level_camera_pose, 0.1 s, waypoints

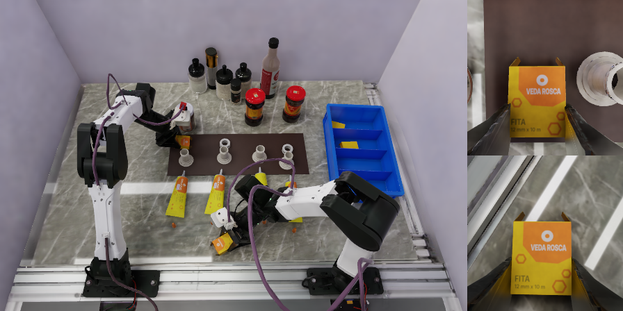R -22 936 290, -74 51 -44, -52 0 86, 42. L -182 915 633, 73 68 2, 1 1 -100, 42. Camera 957, 0 85 53, 100 0 0
R494734322426551456448500586042 L455729408573568502501501400042

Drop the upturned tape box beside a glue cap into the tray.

R495733322426551457449499586000 L455729408571571501501500400000
